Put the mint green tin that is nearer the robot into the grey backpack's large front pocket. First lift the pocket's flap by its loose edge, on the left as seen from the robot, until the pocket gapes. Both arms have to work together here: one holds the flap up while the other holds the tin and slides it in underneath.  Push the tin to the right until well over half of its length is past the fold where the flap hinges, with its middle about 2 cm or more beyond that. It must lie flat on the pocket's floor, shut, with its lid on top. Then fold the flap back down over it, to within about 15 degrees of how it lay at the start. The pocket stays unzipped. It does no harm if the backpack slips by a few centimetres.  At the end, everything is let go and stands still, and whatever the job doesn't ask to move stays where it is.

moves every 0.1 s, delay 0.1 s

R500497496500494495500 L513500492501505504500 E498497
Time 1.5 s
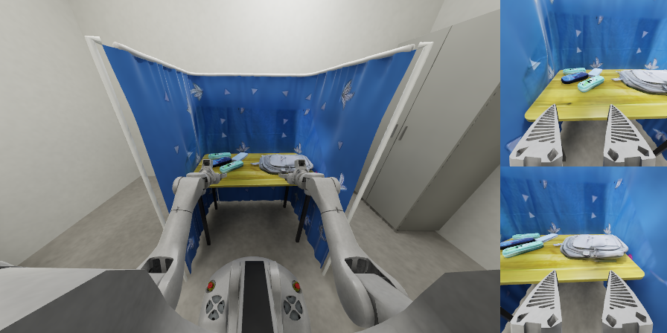C527 R563610442501543590600500499118e556590284 L448610442498543590600500502119e438590283 E500527

R501494493500487490500 L525501484501509508500
R506495491499485487500 L527502480501511510493
R507495491499485486500 L526503479501511510493
R507494491500485486493 L525505478501511510493
R507492492500485486493 L526504478501511510500
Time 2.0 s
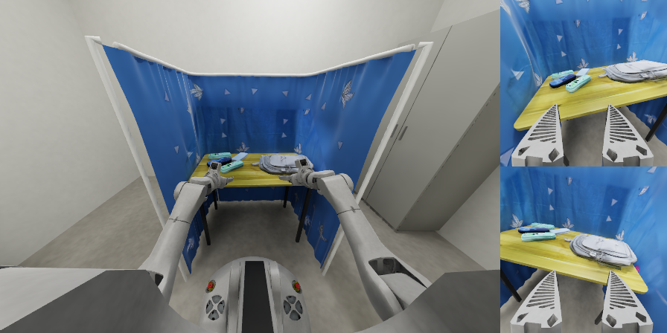C527 R562608437485545588595481526114e573590283 L464610433509542590597515483110e433591278 E500527

R506491493500486486494 L525503480501510510494
R507489493501486487500 L526502480501511510500
R507489493501485487500 L527502480501511510494
R506490493501485486500 L525503480501511510500
R507491494501485486494 L526503480501511510494
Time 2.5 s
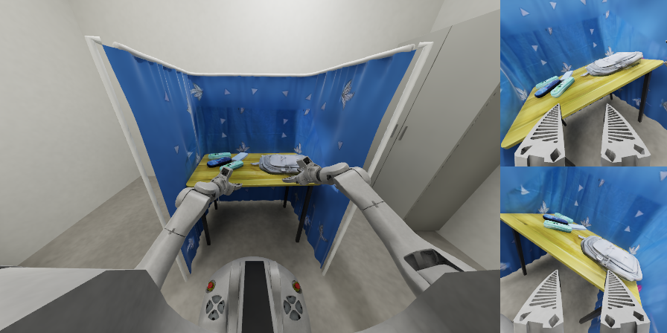C527 R563605433472550582578462550109e592585284 L480611423521542588588531464101e426590275 E500527

R507491494500485486494 L525502480501510510500
R507490494500485486495 L526502480501511510494
R507488494501485487500 L526502481501511510500
R507490494501485487500 L525500482502510510495
R507491494501485486500 L526499482502511510500
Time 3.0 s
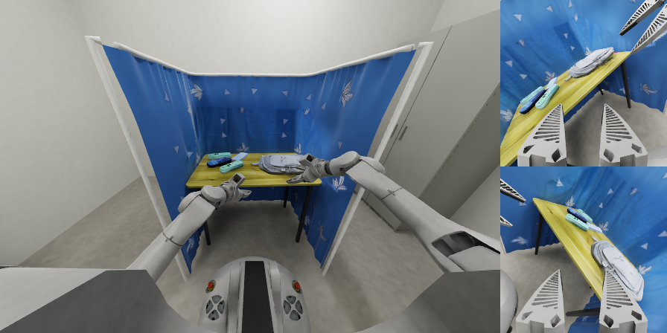C527 R563602428462558572550448569100e605575286 L496613412531545584572546449091e419586277 E500527

R507489495501485486494 L526499482502511510494
R506488494501485487494 L525498484502510510495
R506488495501485487495 L526498484502511510494
R505489494501485487500 L525497484502511510500
R505488495501485487500 L525497484502510510494
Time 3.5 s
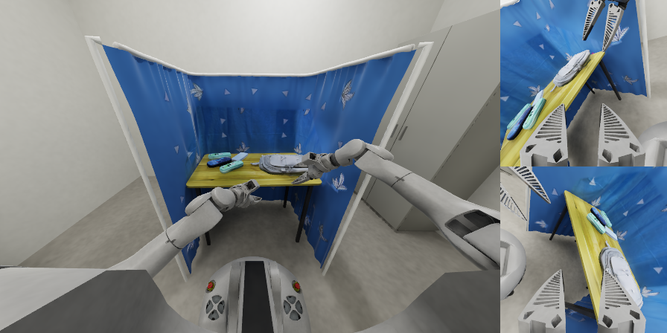C527 R564599424458568560516440578092e611565291 L512614401540550577551558436082e416581283 E500527

R504489494501485487500 L525497485503510510500
R504488495501485488494 L526496486503511509495
R504488494500485487494e505475515 L526496485502511509500
R504488495501485487495e505473515 L526495485502510510494
R506481497502485488500 L526494487503510510495
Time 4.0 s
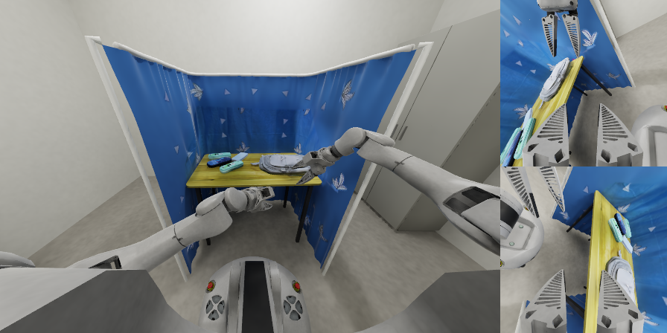C527 R565598419459577549484441579085e613557298 L526616391546555570529565430073e416575292 E500527

R504485495501485488500 L526493488503511509494
R502487495501485488500 L527494487503511509500
R501488494501484488494e499474515 L528494487503510509494
R501489494501484487494e500472515 L528494487503510509500
R505480498502485488495 L529493487503511508494e520486521
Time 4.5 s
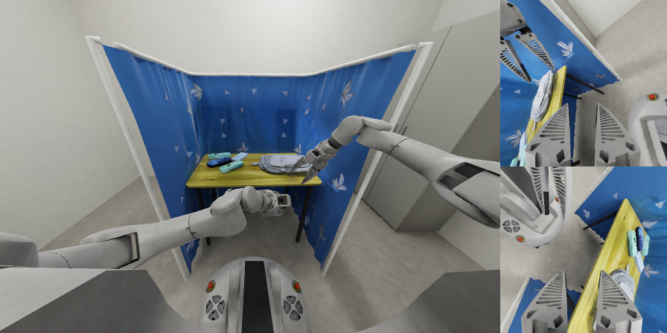C527 R566595414465586537450449570078e612547305 L541617381549562561502570428063e422568305 E500527

R503484496501485488500 L529494487502511508500e522486520
R501489494501485488500 L532497484502511509495
R502484495501484488500 L532495484503511509500
R501483495501484488494e496465512 L531493486503511509494
R501480498502484488494 L531493487503511509495
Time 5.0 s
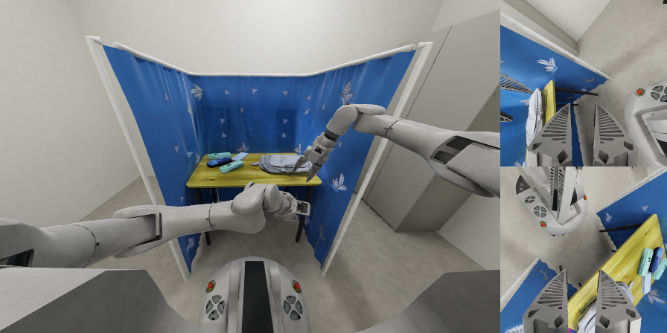C527 R568593410476593527423465553073e609535311 L556618371550569552476569432054e434560315 E500527

R499480498502484489495 L532493486503511508494e530482515
R499485495501484489500 L533494484503512508500e531483512
R498487498501491494500 L520497490502507505500
R498489498501492494500 L518495492502506504500
R501494495500490492500e496480504 L519499489501507506500
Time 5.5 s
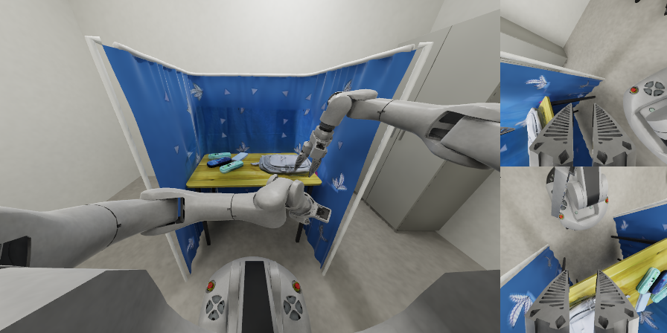C527 R568588407487596523407480531066e606523316 L569617364549574546456566439047e447551322 E500527

R500491496500490493500e495479504 L520498489501508506500
R497487501501495497500 L513498493501505503500
R497492500501496497494 L510499494501504502492
R499497497500495496494 L510501493500504503492
R500497497500494496500e499484500 L510500493500504503500e513485504
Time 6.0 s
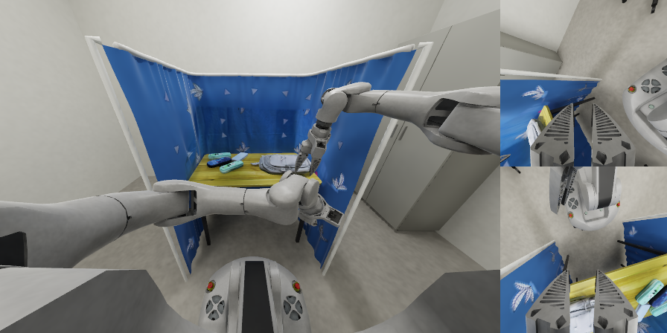C527 R568586406493597522403488521061e604517317 L576617360548577543447564444041e454547324 E500527

R502497498500496496500e500481499 L508500494501503503500e512484504
R499488503502497498500 L507497498501502502500
R497493501501497499500 L506498497500502502500
R499498498500496498500 L506500496
R501498498500496497500e499484498 L506500495500502502500
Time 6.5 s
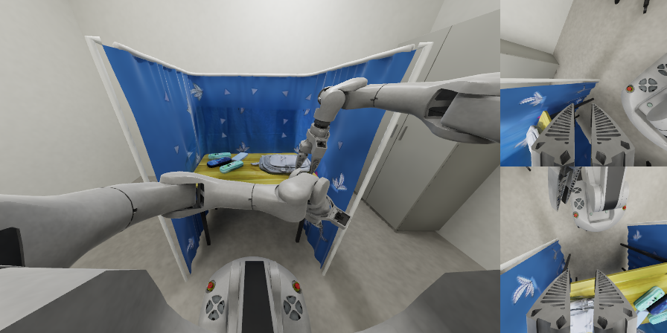C527 R568585404496598522401493514060e604512318 L580617358546579541442562447039e459541325 E500527

R502498499500498497500e500481498 L504501495e506490502
R499489504 L502500497e503491502
R497494502 L501498502
hold
hold
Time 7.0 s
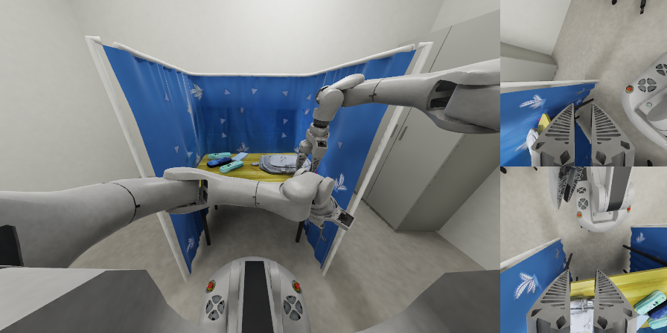C527 R569584404499598522401496512060e603508318 L581617357546579540440561448039e461539326 E500527

B505499503
B509498505
B514497506
B518496508
B520495508
B521494508
B521494508
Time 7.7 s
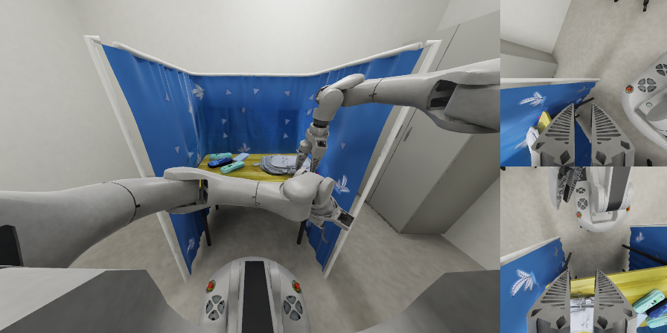C527 R568590404498598522401496512060e602513317 L580622357546579540440561448039e461544326 E500527

B521494508
B520494508
B520494508
B520494508
B521494508
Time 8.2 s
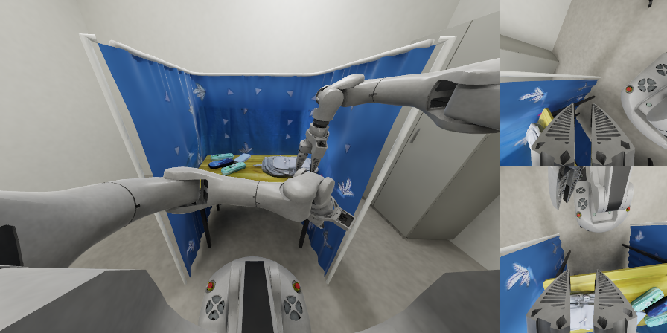C527 R568592404498598522401496512060e603515317 L580624356546579540440561448039e461546325 E500527

B521494508
B521494508
B521494508
B521494508
B521494508
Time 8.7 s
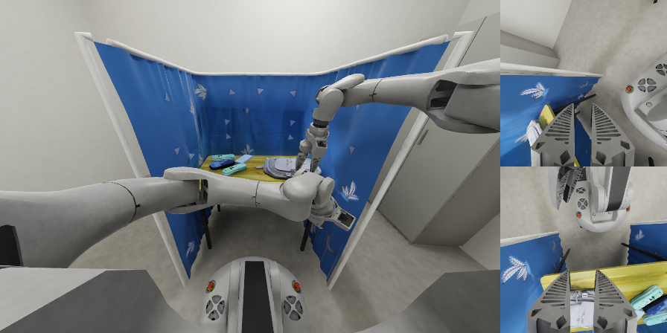C527 R568588404499598522401496513060e601512317 L579621356546579539439561449039e460543326 E500527

B521494508
B520494508
B520494508
B520494508
B520494508
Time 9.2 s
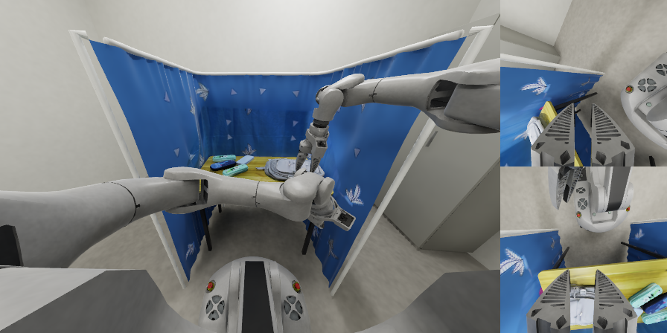C528 R568588406498598522401496512060e602511319 L580620359546579540440561448039e460542328 E500527

B521494508
B521494509
B521495508
B521495508
B521494508
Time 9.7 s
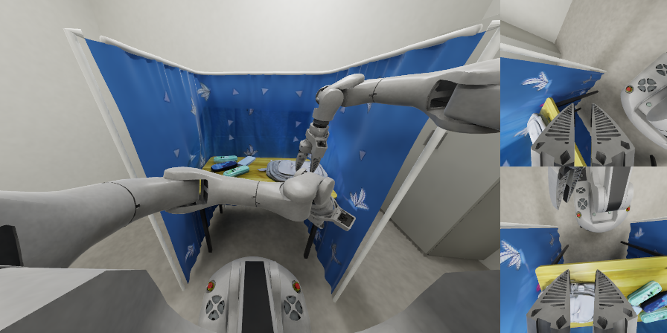C527 R566588405498598522401496512060e600512318 L578621357546579540440561448039e459543326 E500527

B520494508
B520494508
B520494508
B520494508
B521494508
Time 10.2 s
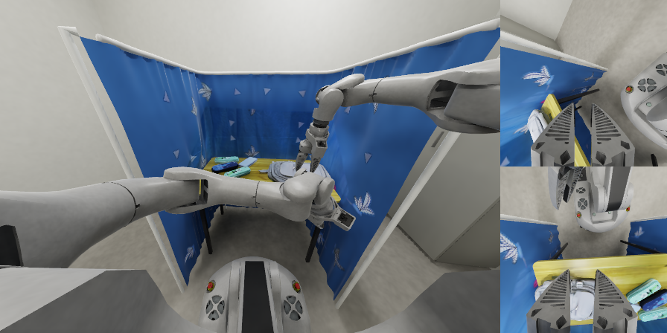C527 R569587406498598522401496511060e604510320 L581619359545579540440561448039e462541327 E500527

B521494508
B521494508
B521494508
B521494508
B520494508
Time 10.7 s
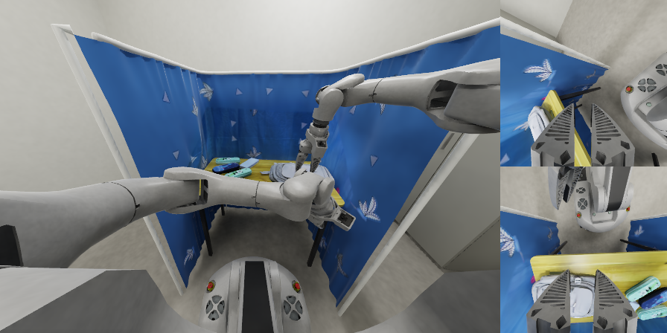C527 R568587403498598522401496512060e602510316 L579619356546579540440561448039e460542325 E500527

B520494508
B520494508
B520494508
B521494508
B521494508
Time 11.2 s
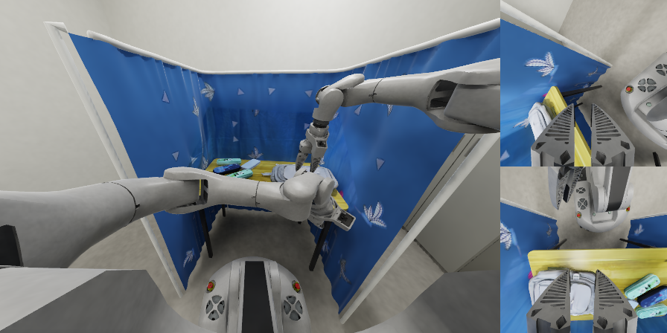C527 R569587405498598522401496512060e603511318 L581620357546579540440561448039e461542326 E500527

B521494508
B521494509
B520494509
B520494508
B520494508
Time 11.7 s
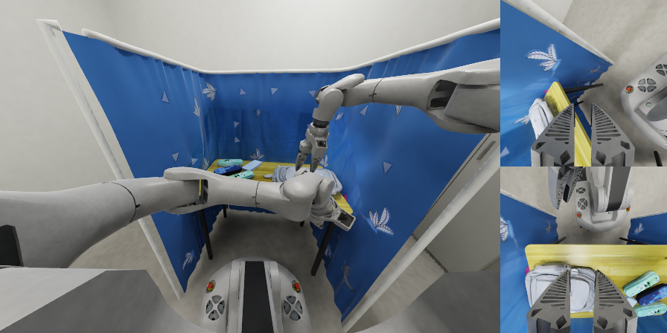C528 R569591404498598522401496511060e604514318 L581623357545579540440561447039e462545325 E500527

B520494508
B521494508
B521494508
B521494508
B521494508
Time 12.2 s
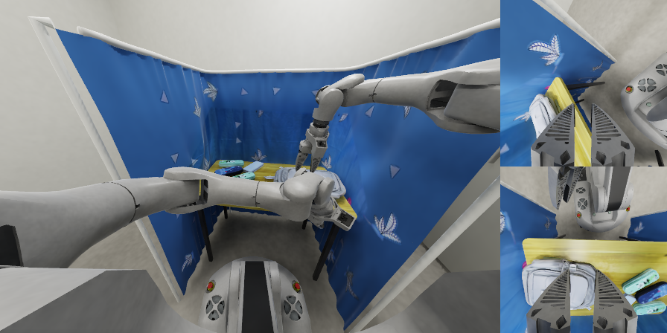C527 R567587405498598522401496512060e602510318 L580619357546579540440561448039e460541326 E500527

B520494508
B520494508
B520494508
B520494508
B521494508
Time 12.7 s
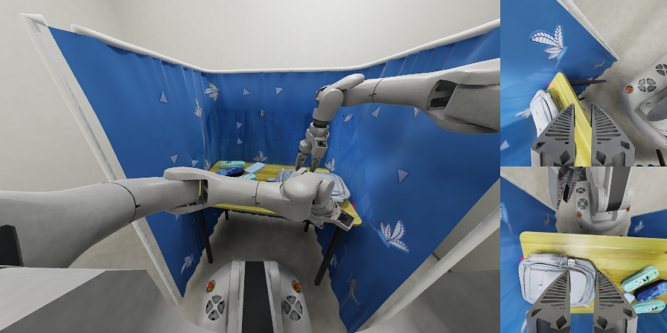C527 R570586404498598522401496512060e604510318 L582619357546579540440561448039e462541326 E500527

B521494508
B521494508
B520494508
B520494508
B520494508
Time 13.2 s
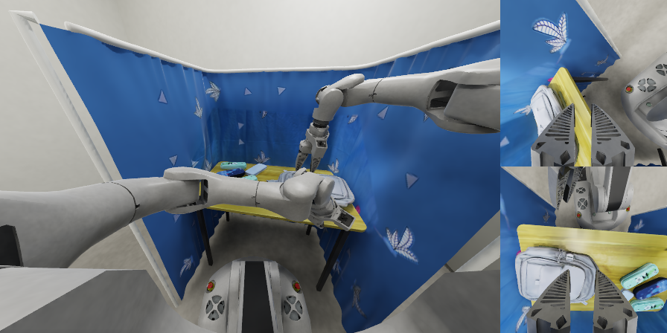C528 R564588404498598522401496511060e599512317 L577621356545579540440561448039e458543324 E500527

B520493508
B520493508
B521493508
B521494508
B521494509
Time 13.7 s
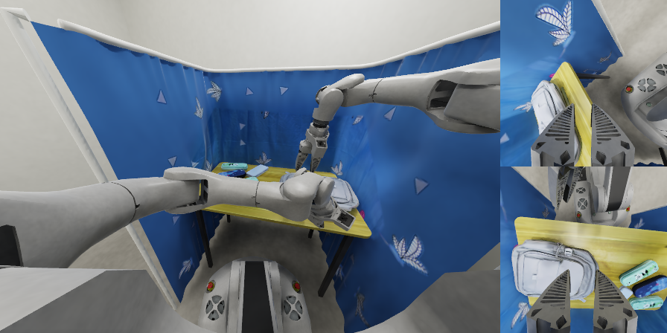C528 R567589405498598522401496512060e601513318 L579622357546579540440561448039e459544326 E500527

B520494508
B520494508
B520494508
B520495508
B521495508
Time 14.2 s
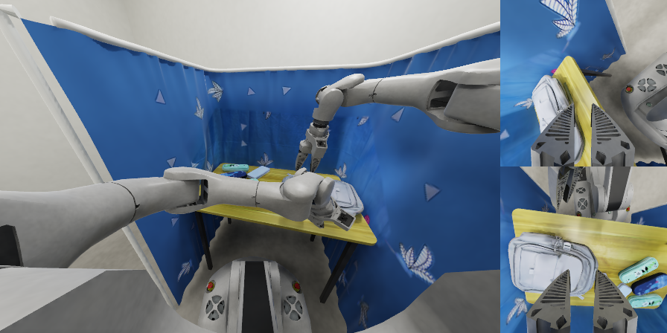C527 R567587403498598522401496512060e601511317 L579620356546579540440561448039e459542324 E500527

B521495508
B521495508
B521495508
B521495508
B521496508
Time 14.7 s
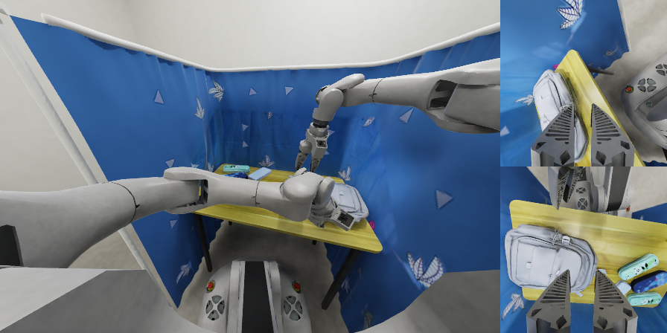C527 R568587404498598522401496512060e602510317 L580619356546579540440561448039e460541326 E500527

B521496508
B521496508
B521496508
B521496508
B521496509
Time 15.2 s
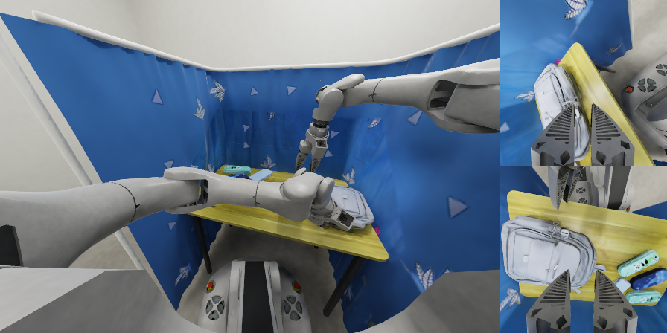C527 R567590405498598522401496512060e601513319 L579622358546579540440561448039e460545327 E500527

B521496509
B521496508
B521496508
B521496508
B521496508
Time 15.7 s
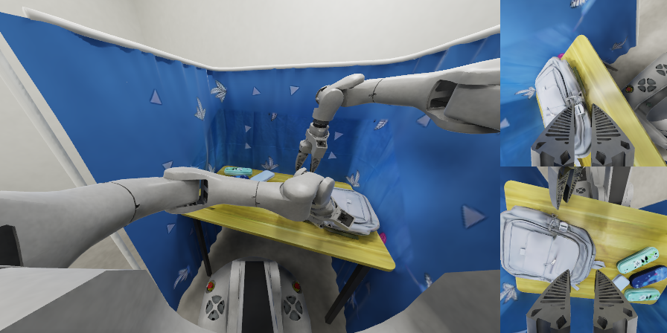C527 R563587406499598522401496513060e596511319 L574620358546579539439561449039e454542329 E500527

B521496508
B521496508
B521496508
B521497508
B521497508
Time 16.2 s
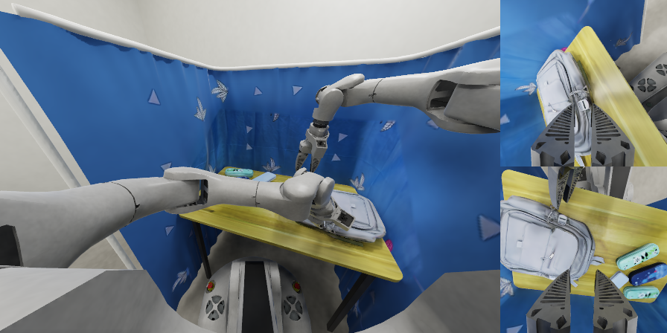C528 R568589405498598522401496510060e605513319 L582622357545579541441561447039e463544323 E500527

B521497508
B521496508
B521496508
B521496508
B516497506
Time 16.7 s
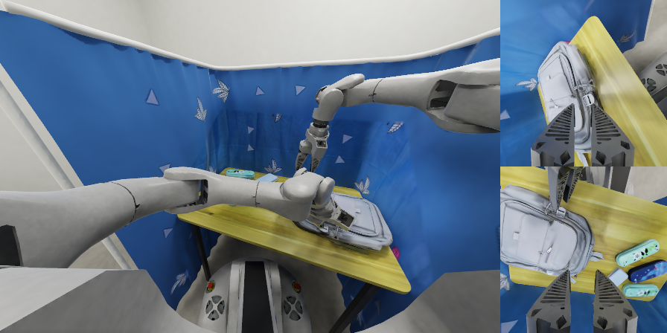C527 R566590404498598522401496511060e602514317 L579623357545579540440561447039e460545324 E500527

B511498504
B507499502
hold
hold
hold
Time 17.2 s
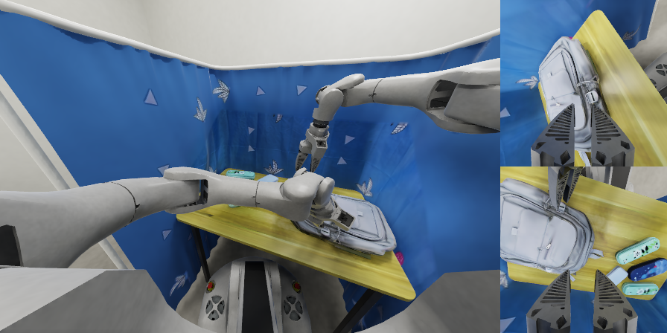C527 R561587403499598522401496513060e594510315 L573619355546579539439561449039e453541325 E500527

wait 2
L500502502501501500500
L500503504
L500505505
L500505505
L500503502
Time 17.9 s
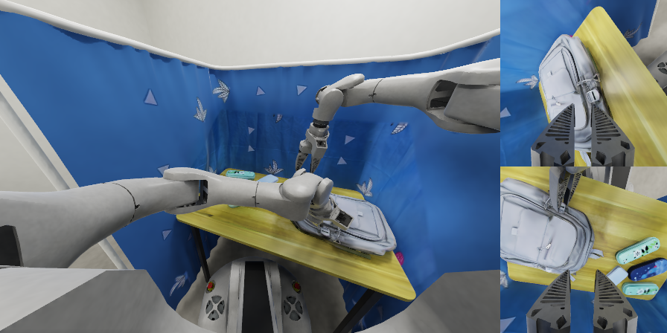C527 R561587403499598522401496513060e594510315 L573620357546579540439561450039e452542325 E500527

L500504502
L501505504
L501505504499501500500
L501504504
L501505505
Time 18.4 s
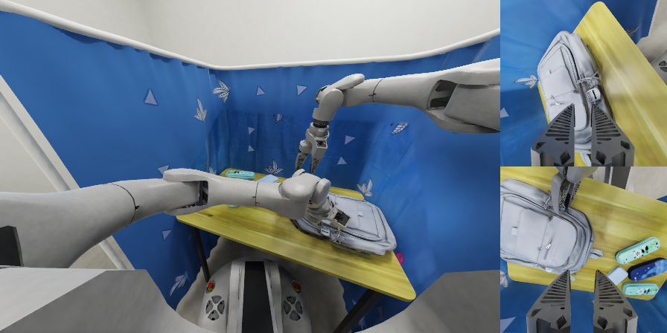C527 R561587403499598522401496513060e594510315 L573622359547579540439561450039e452542325 E500527

L501505504
L501504504500501500500
L502504503
L501505504
L501505503
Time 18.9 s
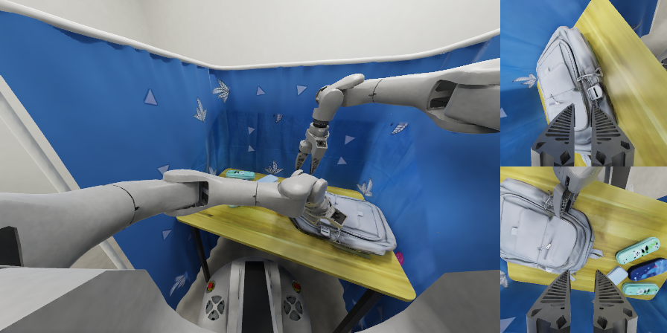C527 R561587403499598522401496513060e594510315 L573624362547579540438561451039e452543325 E500527

L502505503
L502505503
L503505502499501500500
L503505501
L503506501
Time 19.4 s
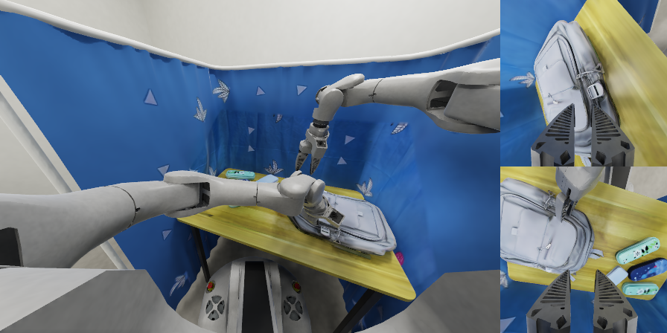C527 R561587403499598522401496513060e594510315 L574626364547579539438561450039e452544324 E500527

L503506500
L503505499
L502504499
L502504498
L502504498
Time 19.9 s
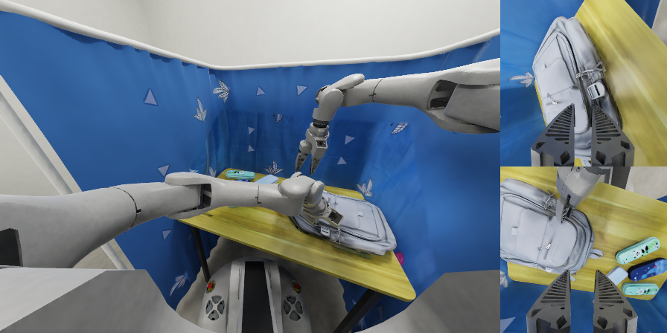C527 R561587403499598522401496513060e594510315 L574628366547579539438561450039e453544324 E500527

L502504498
L501504498
L501504498
L502504498
L502504498
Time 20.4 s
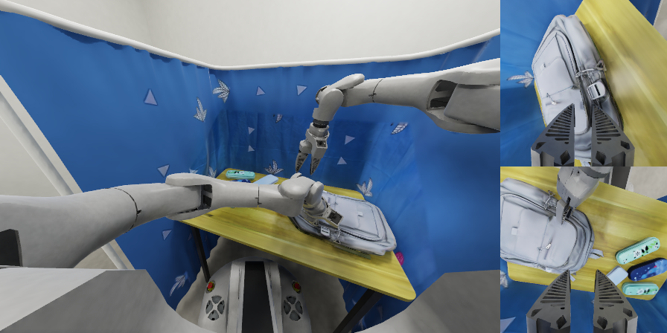C527 R561587403499598522401496513060e594510315 L575629366547579539438561450039e454545324 E500527

L500500500
L500500500
L500500499
L499499499
L499498498
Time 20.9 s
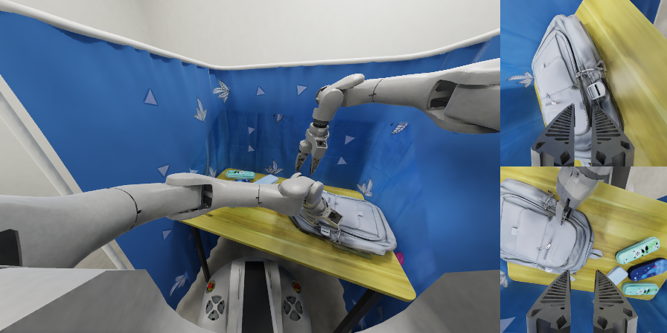C527 R561587403499598522401496513060e594510315 L575629366547579539438561451039e454545324 E500527

L499499498
hold
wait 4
L501499502
L503498503
L505498503
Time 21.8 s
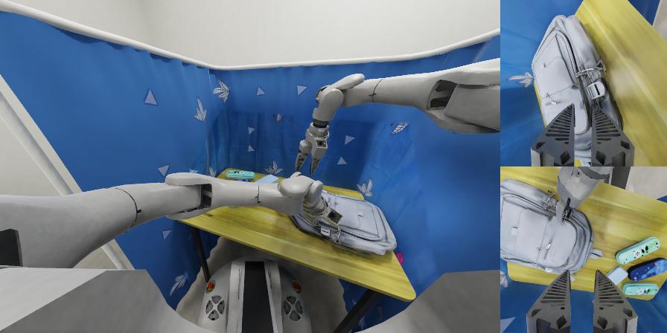C527 R561587403499598522401496513060e594510315 L575629367547579539438561450039e454544324 E500527

L506497502
L506497503
L507497503
L506497503
L505496503
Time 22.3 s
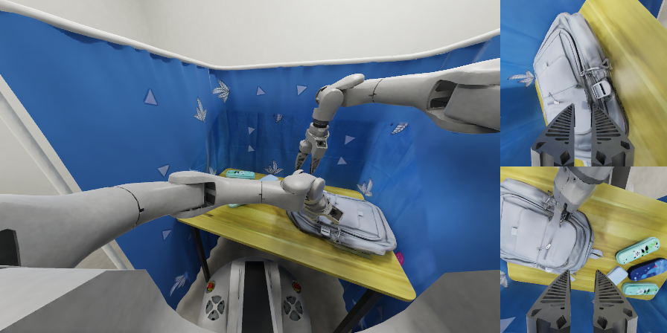C527 R561587403499598522401496513060e594510315 L577628369546580539438560450039e456543324 E500527

L505495503
L506494503
L506494503
L506493504
L505494502
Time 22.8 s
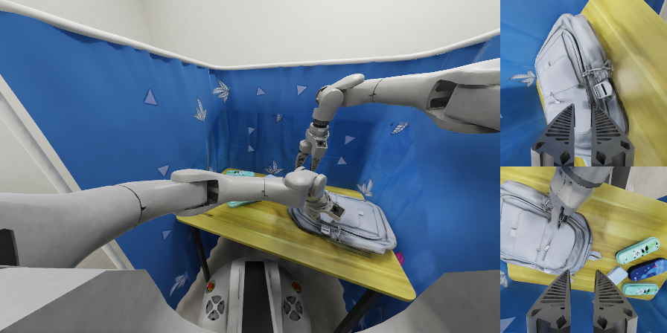C527 R561587403499598522401496513060e594510315 L578626371546580538438560450039e457542324 E500527

L504495501
L501498497
L498499494
L495500493504500495500
L494501494507499492500
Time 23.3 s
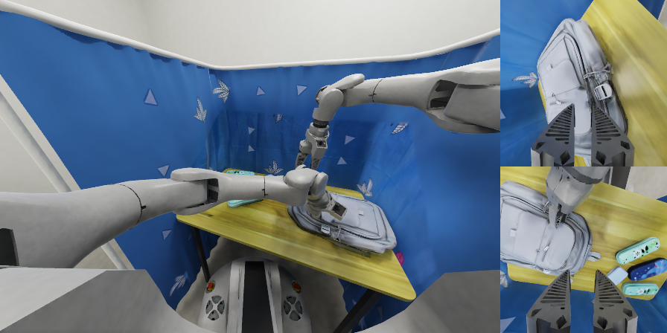C527 R561587403499598522401496513060e594510315 L579624369549577540440564452039e455543324 E500527

L493504494505499494500
L495503496506500493500
L496502498509500490500
L495506496508500490500
L495506496507500491500
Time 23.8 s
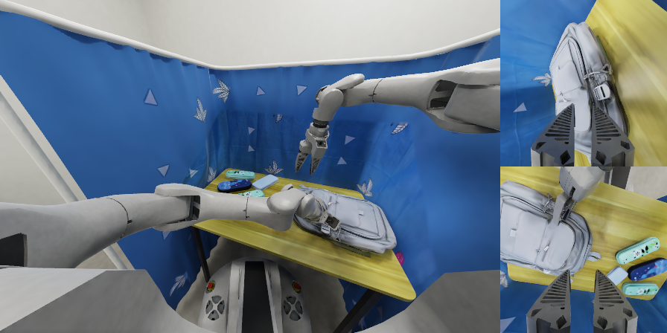C527 R561587403499598522401496513060e594510315 L577624368561562550452578461039e445553321 E500527

L497506498506500493500
L498508499505500494500
L500505499503500497500
L500504497
hold
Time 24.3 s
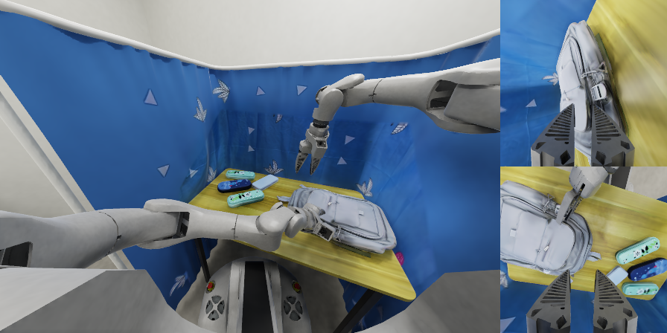C527 R561587403499598522401496513060e594510315 L576626368565554554459584466039e440561318 E500527

hold
hold
hold
hold
hold
hold
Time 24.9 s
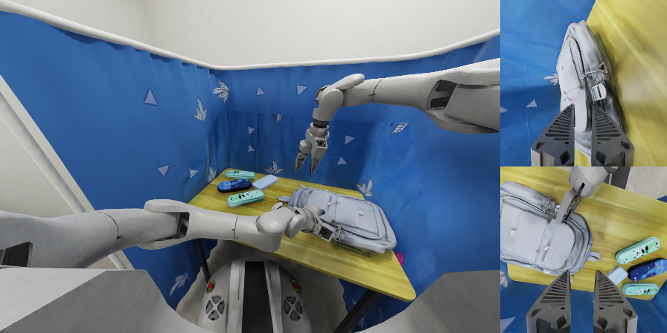C527 R561587403499598522401496513060e594510315 L576626367565553554458585466039e440561318 E500527

hold
L503502502
L505504505
L506501506
L506498506
L506497506
L506496507
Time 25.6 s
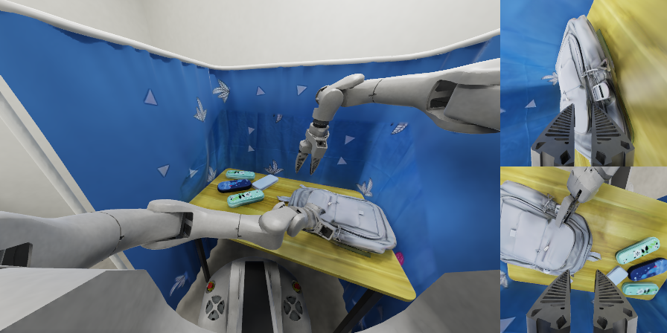C527 R561587403499598522401496513060e594510315 L578627370565553554458585467039e442561318 E500527

L506496507
L506495506
L504495504
L504494504
L505494505
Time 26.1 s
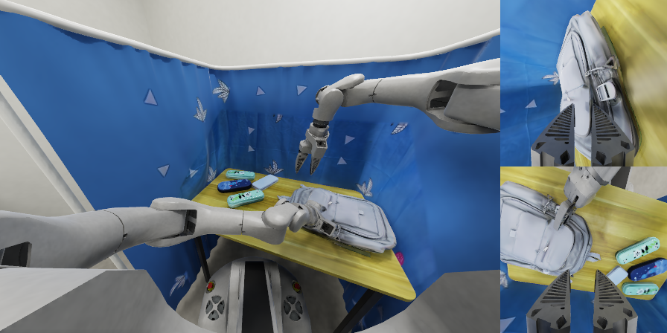C527 R561587403499598522401496513060e594510315 L580626373565554554458584467039e444559319 E500527

L505492505
L504491504
L503493502
L502496501
L501498501
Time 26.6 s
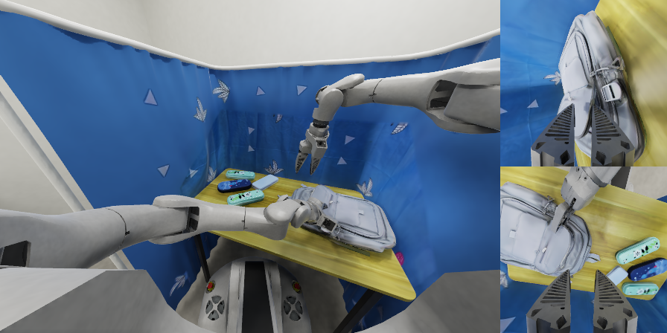C527 R561587403499598522401496513060e594510315 L582624374565553554458585467039e445558319 E500527

L500498501
L501498500
L501498500
L501498500
hold
hold
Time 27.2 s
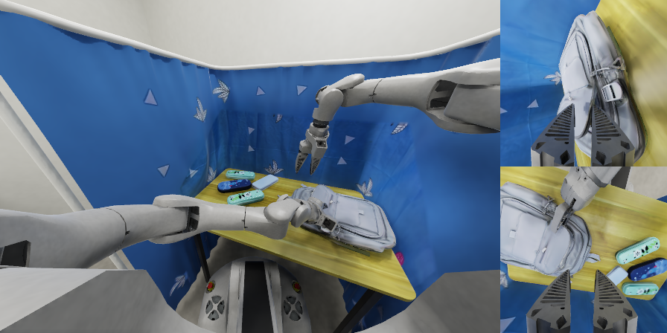C527 R561587403499598522401496513060e594510315 L582624374565554554458584467039e445558319 E500527

hold
hold
L500490505501501502518
L500480509502502504518
L501475512503503504528
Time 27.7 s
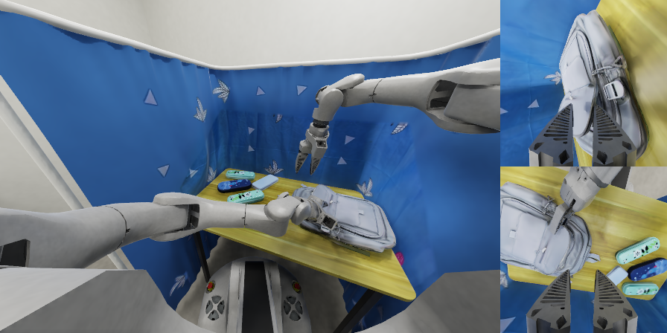C527 R561587403499598522401496513060e594510315 L581622376564555554456584467051e446556320 E500527

L502474513503503504521
L506476508503502505529
L512477504503501505521
L515478501504500505529
L516479501504499505521
